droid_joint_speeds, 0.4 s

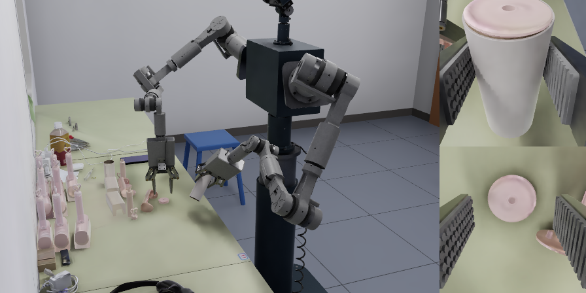R joints -36 86 39 -83 52 96 -7, 414 -96 49, 0 -1 -100, 98 -19 0, 51. L joints 59 82 -16 -122 -3 59 6, 287 4 109, 26 -71 -65, -82 19 -54, 41. Torso joints 102. Base. Camera 771 1597 846, -30 -89 -34, -95 32 0

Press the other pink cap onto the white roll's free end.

[-0.03, 0.01, -0.01, 0.04, -0.03, -0.05, -0.02, 0.34, 0.00, 0.00, 0.01, 0.00, 0.03, -0.01, 1.26, 0.63, 0.000, 0.000, 0.000, 0.000]
